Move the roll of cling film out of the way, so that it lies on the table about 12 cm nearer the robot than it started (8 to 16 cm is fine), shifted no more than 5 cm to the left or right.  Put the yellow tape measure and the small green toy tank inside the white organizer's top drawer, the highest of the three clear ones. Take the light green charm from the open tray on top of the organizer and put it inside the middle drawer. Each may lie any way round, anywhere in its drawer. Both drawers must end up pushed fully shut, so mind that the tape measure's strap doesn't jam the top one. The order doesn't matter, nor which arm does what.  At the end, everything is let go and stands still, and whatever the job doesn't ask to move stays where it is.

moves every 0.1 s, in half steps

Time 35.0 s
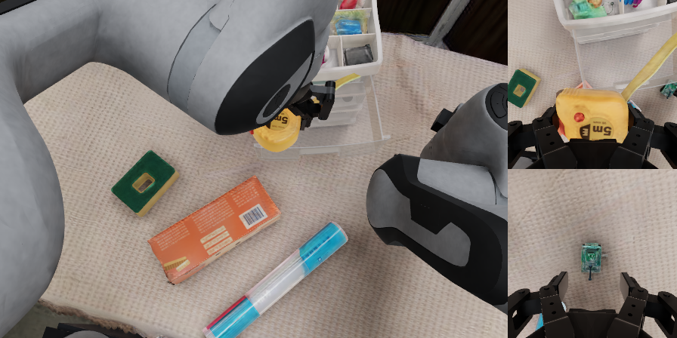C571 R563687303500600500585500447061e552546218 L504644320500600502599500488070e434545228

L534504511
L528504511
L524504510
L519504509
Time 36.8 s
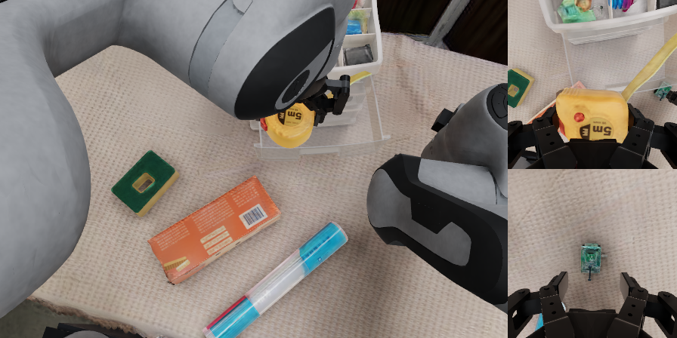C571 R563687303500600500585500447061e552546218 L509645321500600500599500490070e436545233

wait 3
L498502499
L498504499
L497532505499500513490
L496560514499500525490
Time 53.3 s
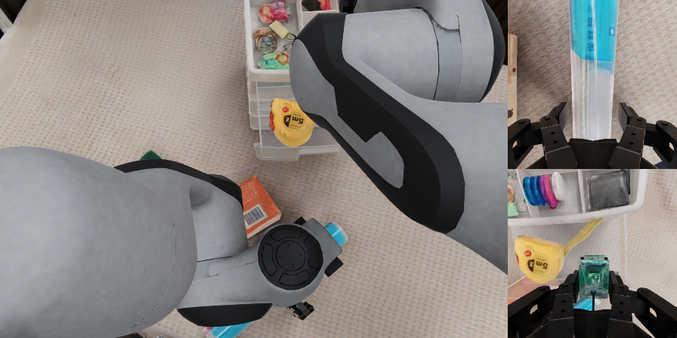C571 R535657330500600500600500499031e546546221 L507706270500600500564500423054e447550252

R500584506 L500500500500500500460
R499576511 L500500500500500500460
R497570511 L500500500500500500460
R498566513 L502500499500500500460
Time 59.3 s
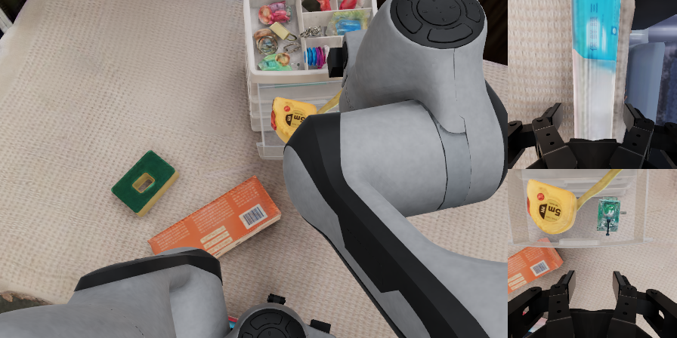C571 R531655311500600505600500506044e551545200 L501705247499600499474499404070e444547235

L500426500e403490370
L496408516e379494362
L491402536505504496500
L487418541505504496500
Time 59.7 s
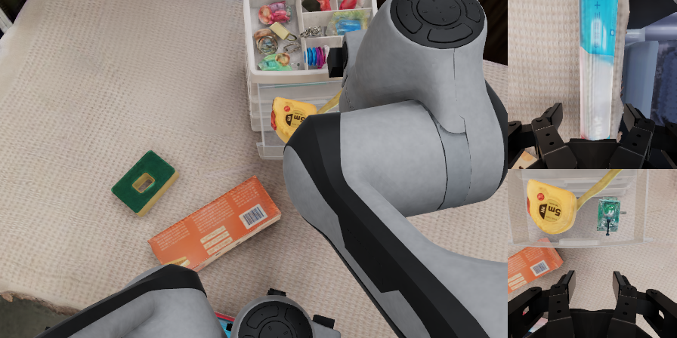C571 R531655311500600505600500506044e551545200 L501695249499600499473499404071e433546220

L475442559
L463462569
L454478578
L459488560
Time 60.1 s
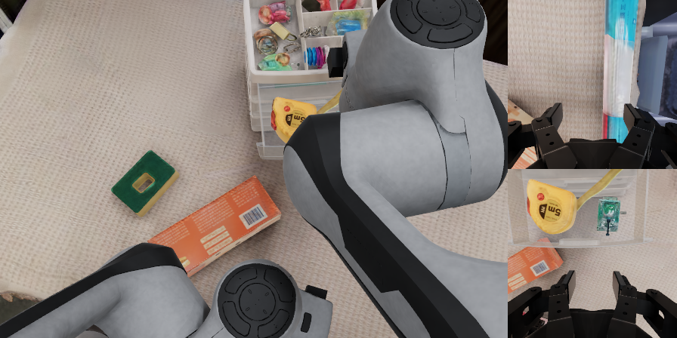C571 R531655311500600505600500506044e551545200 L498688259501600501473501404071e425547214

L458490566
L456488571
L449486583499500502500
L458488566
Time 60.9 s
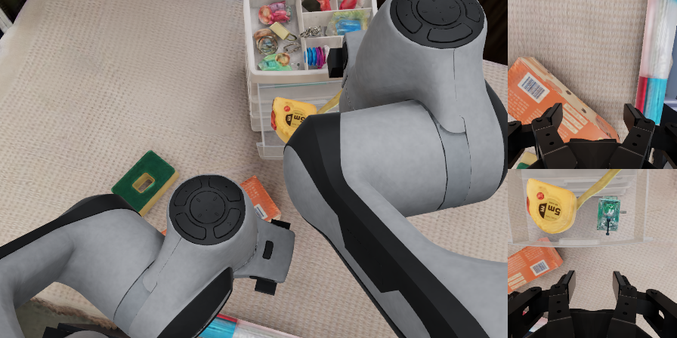C571 R531655311500600505600500506044e551545200 L487685278501600500476500403071e425547213

L435486550501492504500
L426488546499488504500
L413486552499486504500
L428490539501490502500
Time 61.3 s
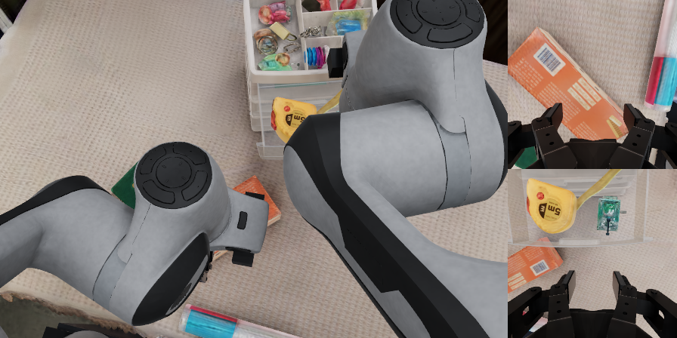C571 R531655311500600505600500507044e551545200 L479683286501600500482500402071e425548211

R485524500507498502500 L423490537501488502500
R471550500515496502500 L418490534501486502500
R459576501521496502500 L407488537499482504500
R465566500517498501500 L423490530501486504500
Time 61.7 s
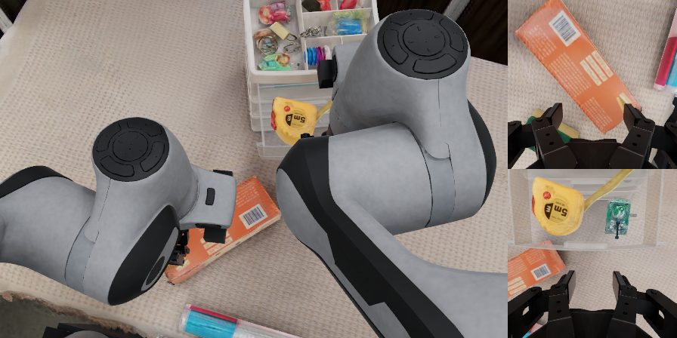C571 R528660311499599510600500510044e551545201 L469681291501600500490500400071e425549207

R474552510513500501500 L421488531501486502500e526514461
R482532526509504502500 L418488532501486502500
R485522542509506502500 L408488535501482502500
R488514537508506500500 L430490524501486502500
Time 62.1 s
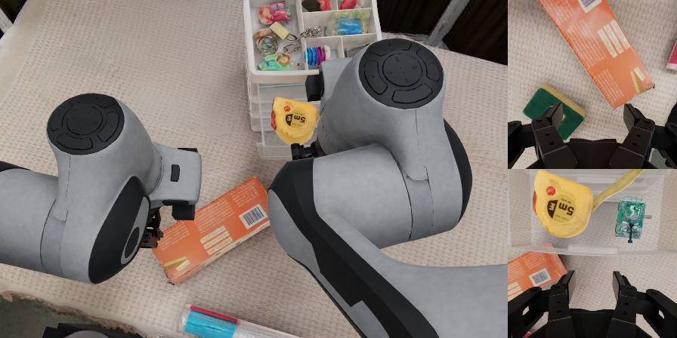C571 R526665311498599513599500511044e549545204 L459680296500600500497500400071e429550204

R487510543508506500500 L430492524498484501500e515504494
R489506549509506502500 L428492525498484501500e511500503
R489504555511506501500 L416490532498480501500
R490506546509506502500 L430492524498486501500
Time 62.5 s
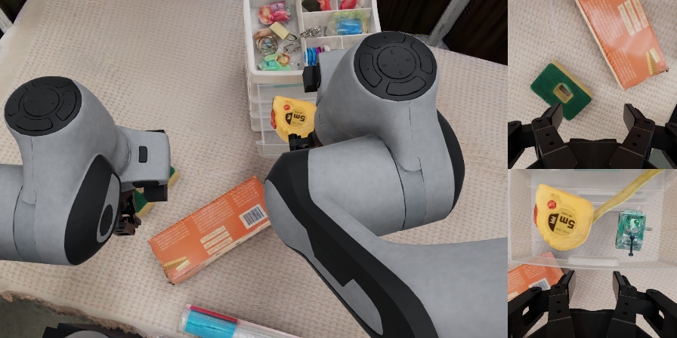C571 R525666317498599516599500511044e548545209 L448678301501600501507501400071e433551204

R490506553511506501500 L429490529498486501500
R490506561515506502500 L426486533498484501500
R491506569517506501500 L414484541496482501500
R493506556515506502500 L433488534496486501500
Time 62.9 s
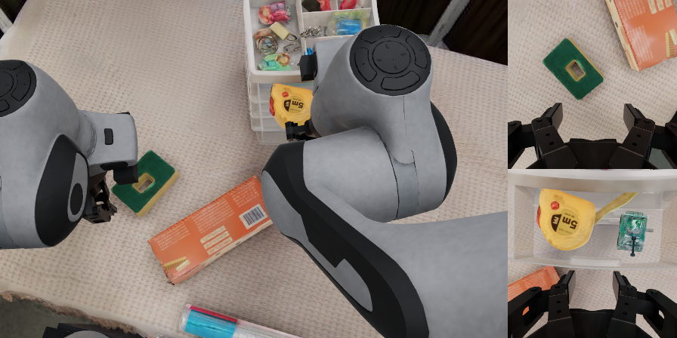C571 R524666323498598521599500512044e547545213 L438676306500600502516502401071e435550205

R494506560515506502500 L431490534494486502500
R495506562515506502500 L429494537494486500500
R496504566517508501500 L426494538494484500500
R498504559515508502500 L435496533494486500500
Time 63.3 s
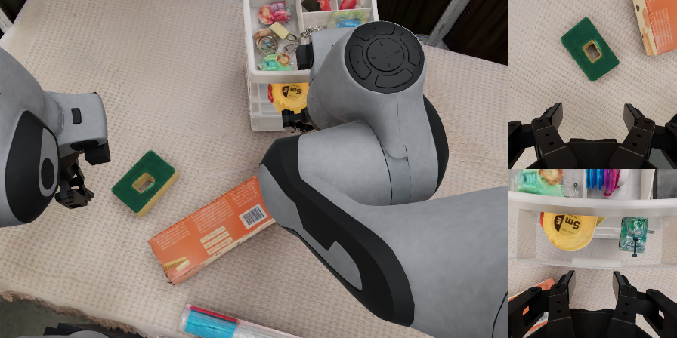C571 R523667329497596526599500512044e546545217 L428674311500600503524503403071e437549209

R499506561515508502500 L456502521494492500500
R501504562515506502500 L476504511494496500500
R501504562515506502500 L487506506494500500500
R502504558513506502500 L488506503
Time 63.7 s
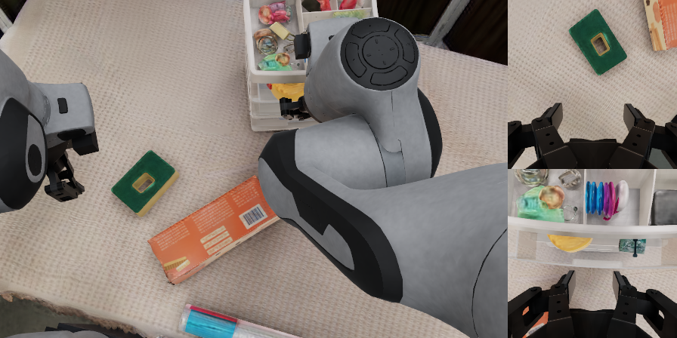C571 R522667335497595531599499512044e544546221 L425674313500600502526502404071e437548212

R502504545511508503500 L488504503
R503504541509508502500 L488504503
R502504537507508502500 L490504503
R502504537507506502500 L494504502
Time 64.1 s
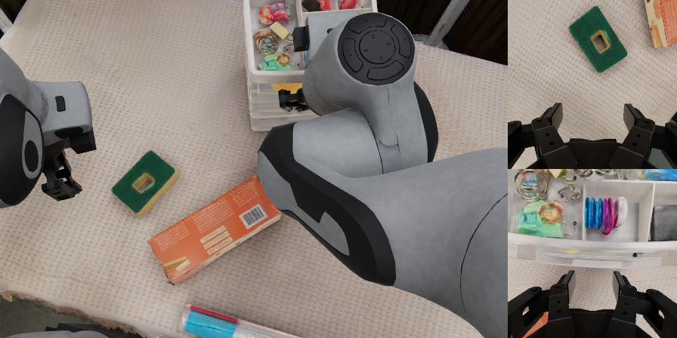C571 R522667338497594533599499512044e544547224 L424674313500600501526501403071e436548214

R503502539505506503500
R503502539505506503500
R502502537505506503500
R504502530505506503500
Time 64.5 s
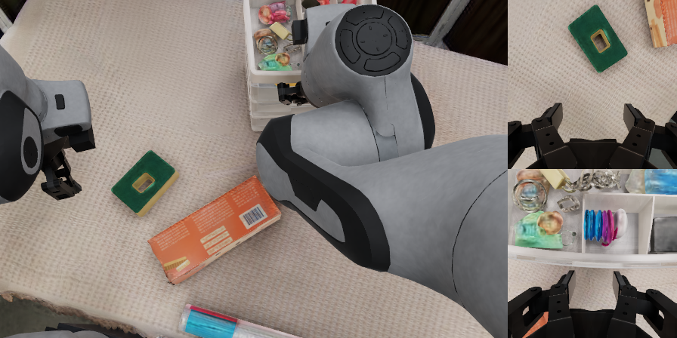C571 R522667341497594534599499511044e543547226 L424675313500600499526500403071e436547215

R505502524505506503500
R505502519505506503500
R505502517505506503500
R504502515505506503500
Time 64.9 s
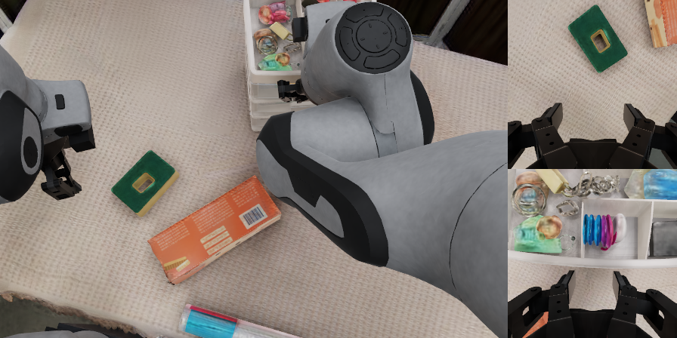C571 R522667342497594534599499511044e543548227 L424675313500600499526500403071e436547215

R504504513503506503500
R501504510
R498502507
R495500505
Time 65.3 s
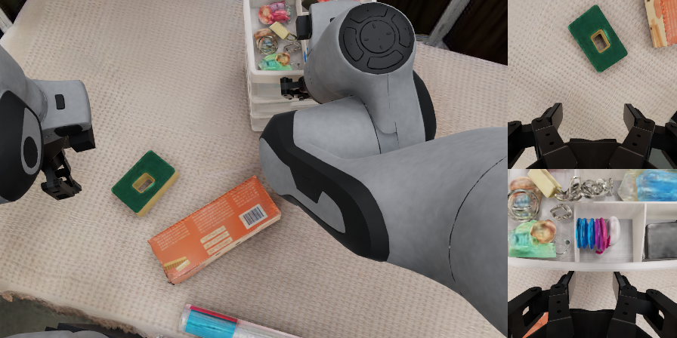C571 R523667343497594535600500509044e543548228 L424675313500600499526500403071e436547215

R495500504
R495500504
R495500504
R497500503
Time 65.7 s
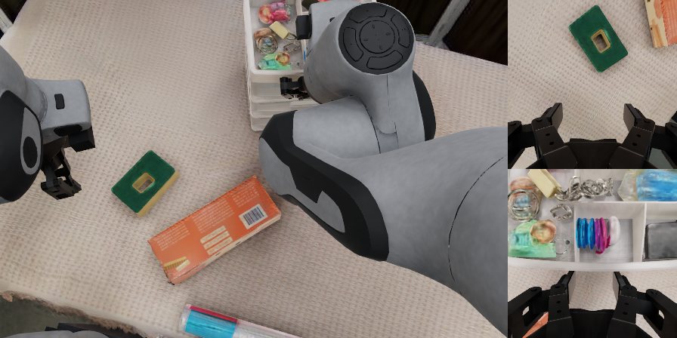C571 R523667344497593535600500509044e543548228 L424674313500600500526500403071e436547215

R497500503
hold
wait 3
R500512479504500501493
R501524460508500500493
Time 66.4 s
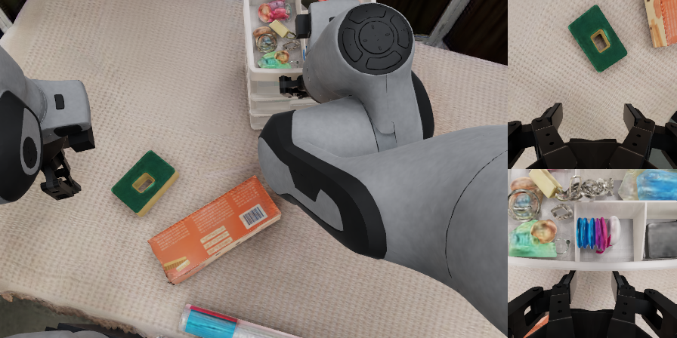C571 R522668344496593537600501508040e543548229 L424674313500600500526500403071e436547215

R502554458513500501494
R507578459512500499500
R510578464508500500500
R513576471506500500500
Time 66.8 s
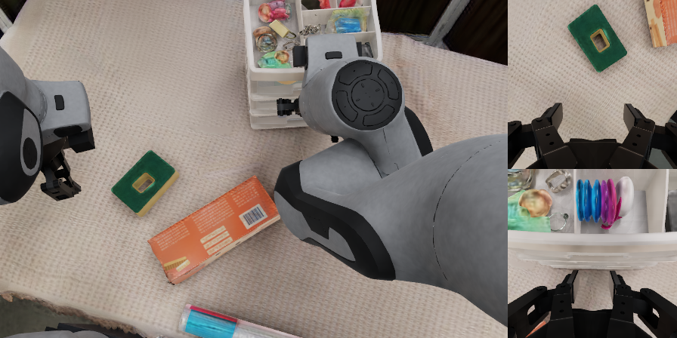C571 R522677341496590543600501508036e542550234 L424675313500600500526500403071e436547215

R509564479506500500500
R503554482506500498500
R499546484506500498500
R496538485
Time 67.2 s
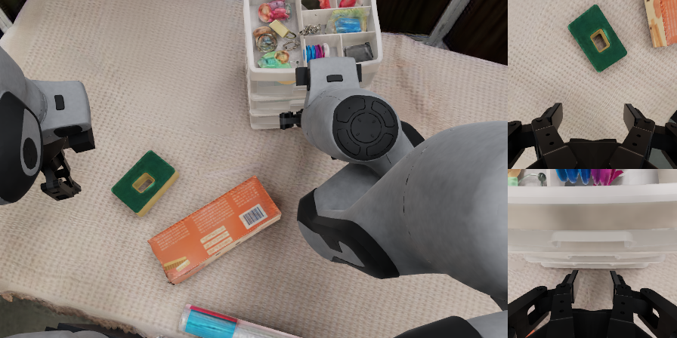C571 R522685341496588547600501507036e537553241 L424675313500600500526500403071e436547215

R498526484
R501518489
R505510496
R505508505
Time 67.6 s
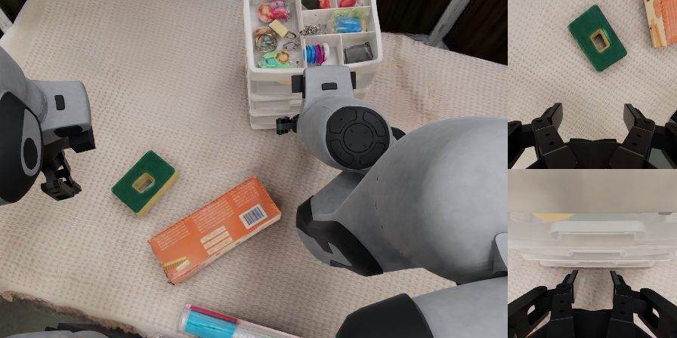C571 R522689341496588548600501507036e533556244 L424675313500600500526500403071e436547215

R506508507501500498500
R504510507
R505510503
R506506498
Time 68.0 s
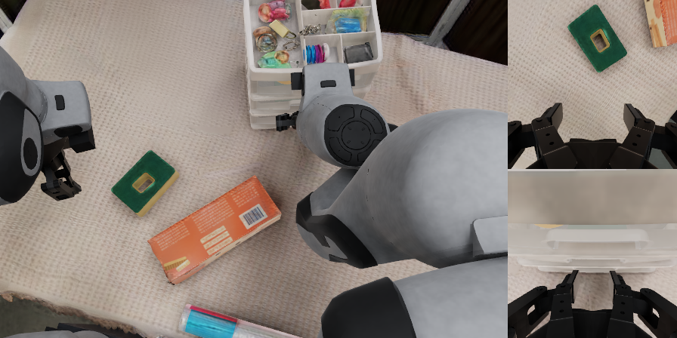C571 R522690343496587549600501507036e532557246 L424675313500600500526500403071e436547215

R505502495
R504498493
R505498490
R505498488
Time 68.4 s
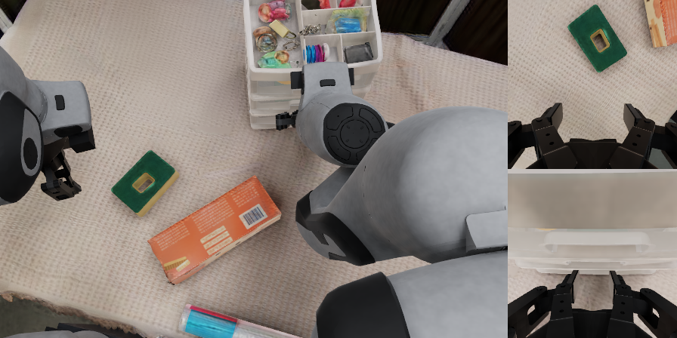C571 R522690344496587549600500507036e531557246 L424675313500600500526500403071e436547215

R505498488
R503498489
R501498489
R499498490
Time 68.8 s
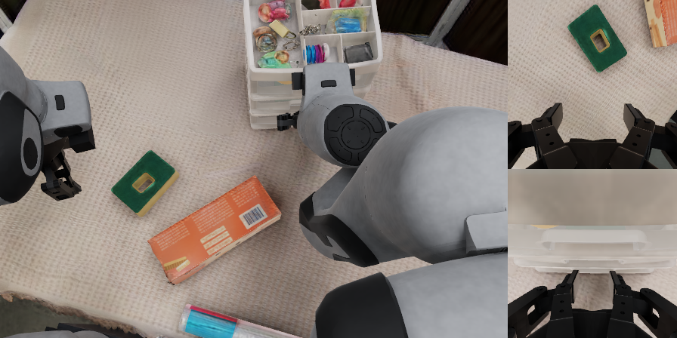C571 R522691343497587549600500508036e531557246 L424675313500600500526500403071e436547215

R500498492
R500496494
R501496496
R501494498
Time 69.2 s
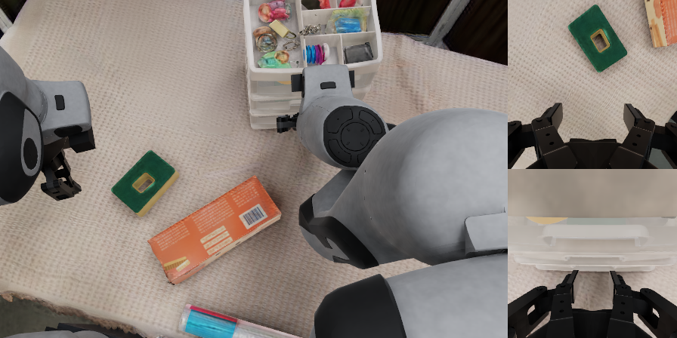C571 R522691342496587548600500508036e531557246 L424675313500600500526500403071e436547215

R501496498
R501496498
hold
hold
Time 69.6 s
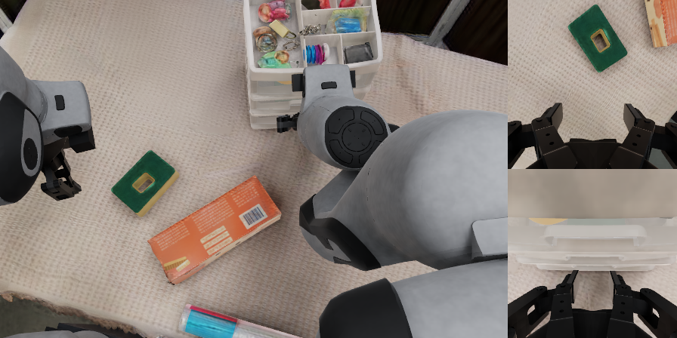C571 R522690342496587548600500507036e531557245 L424675313500600500526500403071e436547215

hold
hold
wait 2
R498500509
R498500513
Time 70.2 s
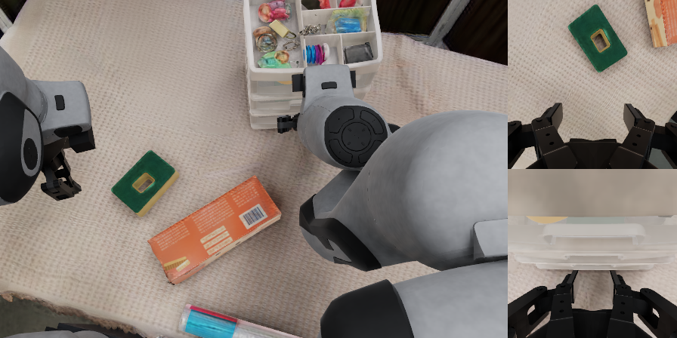C571 R522690342497588548600500507036e532557245 L424675313500600500526500403071e436547215

R499500517
R496500524
R498500528
R498502530
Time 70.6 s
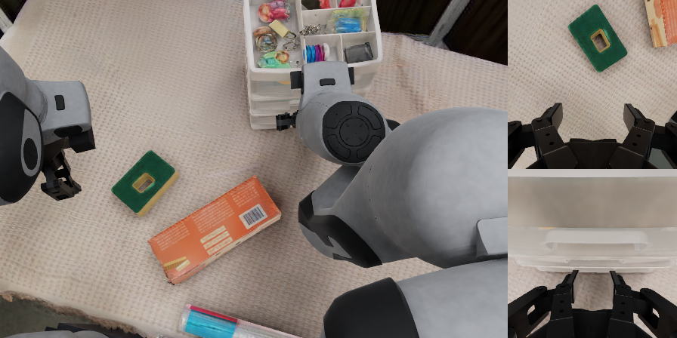C571 R522690343497588548600499508036e532557246 L424675313500600500526500403071e436547215

R501502525
R499504519
R500506515
R498508513
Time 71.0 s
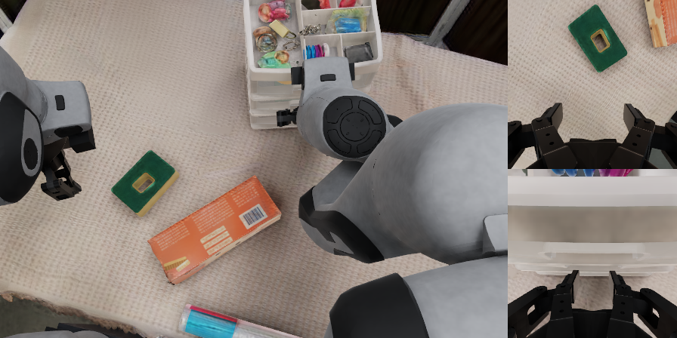C571 R522689345497588548600499508036e533557246 L424675313500600500526500403071e436547215

R497508511
R499508513
R499508513
R501508510
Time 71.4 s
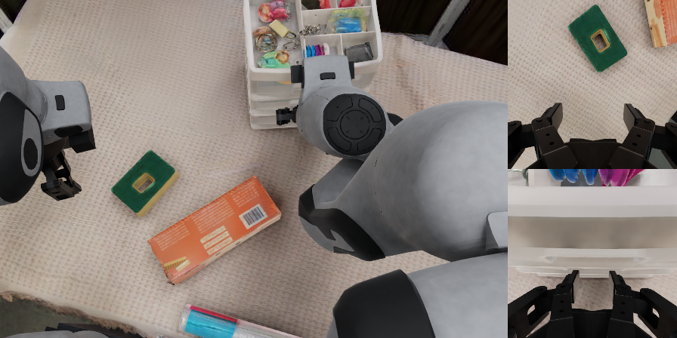C571 R522689345497588548600500508036e533557247 L424675313500600500526500403071e436547215

R500508506
R499506502
R498504501
hold
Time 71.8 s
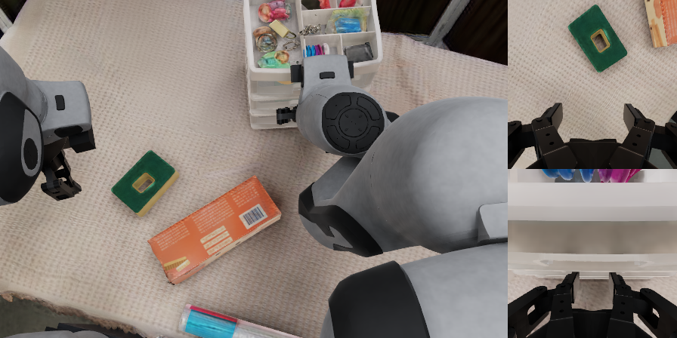C571 R522691346497588548600499507036e533558248 L424675313500600500526500403071e436547215

hold
hold
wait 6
R498498501501498502524
R499498502501498502524
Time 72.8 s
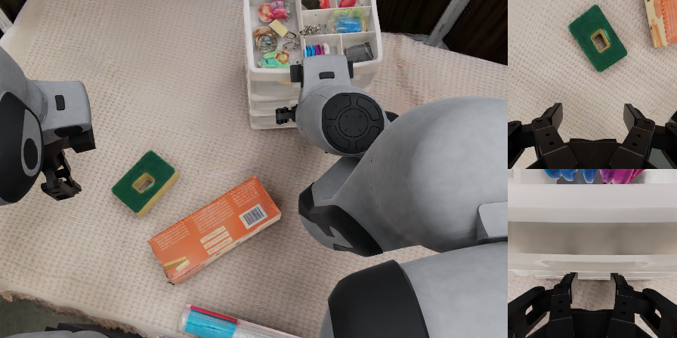C571 R522691346496588548600500508044e533558248 L424675313500600500526500403071e436547215

R501498502500500500521
R501498504500500500511
R499496504500500500507
R499494504500500500507
R500496492500500500507
R503496480500500500507
R504496462500500500507
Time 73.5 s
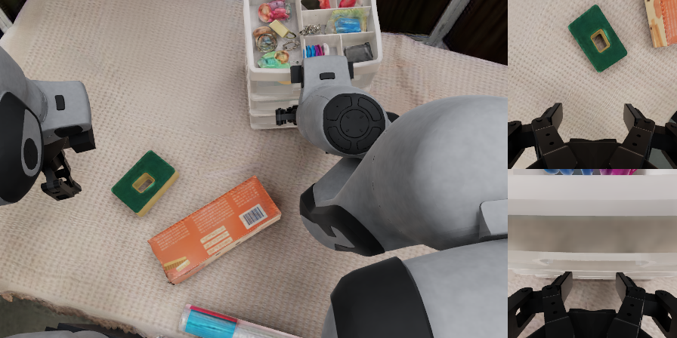C571 R522691346496588548600500508053e533558248 L424675313500600500526500403071e436547215

R504496443498500501507
R507494423494500500507
R507494409491500498507
R505494424492500500507
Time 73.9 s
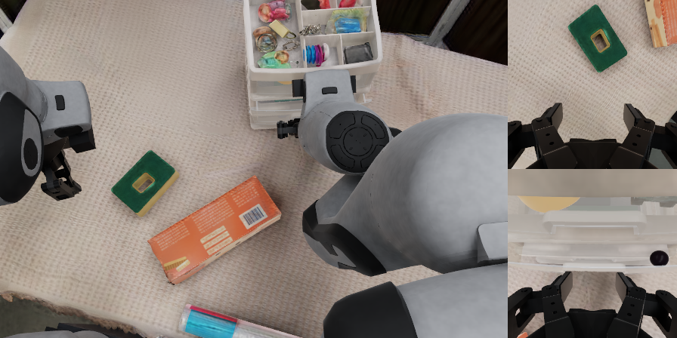C571 R522691339496588547600500508053e532556244 L424675313500600500526500403071e436547215

R505494424492500500507
R507494429491500498507
R507494431491500498507
R505494445493500498507
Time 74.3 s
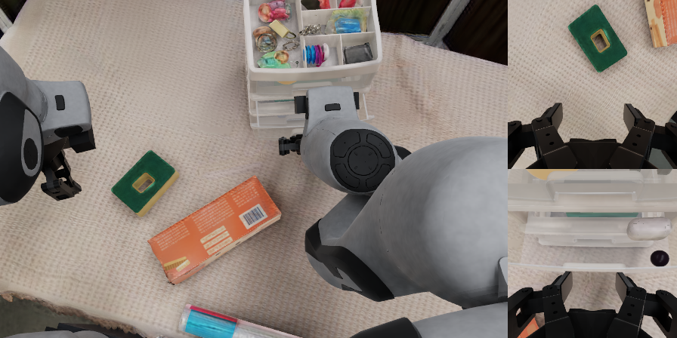C571 R523691331496589545600501508053e533554240 L424675313500600500526500403071e436547215

R506494448493500498507
R506494455493500498507
R504494457493500498507
R505494459493500498507
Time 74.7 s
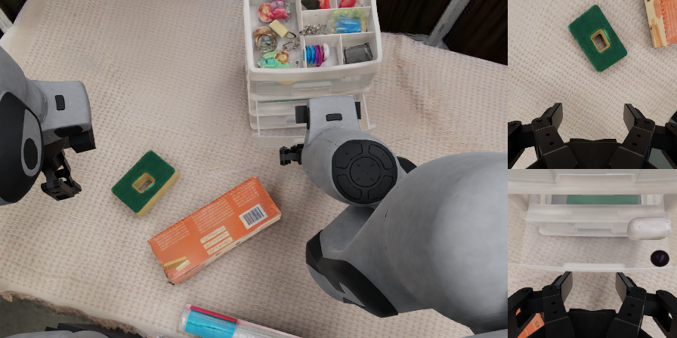C571 R523691327496590543600500508053e533552237 L424675313500600500526500403071e436547215

R506494461493500498507
R506494461494500500507
R506494461494500500507
R505494467496500499507
